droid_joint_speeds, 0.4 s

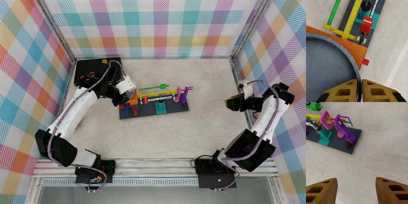R joints -41 77 74 -82 -50 -64, 257 -355 240, 54 54 -64, 51 -82 -26, 42. L joints -22 81 80 -63 19 36, 285 136 223, 25 -45 -86, -88 -48 -1, 4. Camera -163 1 960, 50 1 -87, -1 -100 -1

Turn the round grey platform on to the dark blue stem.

[0.00, 0.00, 0.00, 0.00, 0.00, 0.00, 0.53, 0.09, 0.06, 0.06, -0.14, 0.11, 0.34, 1.00]
